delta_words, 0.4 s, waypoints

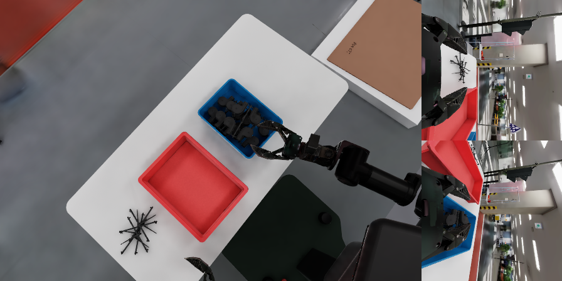R 136 928 238, -94 10 34, 34 1 94, 73. L -143 929 -204, -79 3 61, 61 1 79, 95. Camera 1098, -2 97 23, 100 2 0

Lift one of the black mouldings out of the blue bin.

R right 10 away 50 tipaway 1 ccw 20 tipright 14 close 1
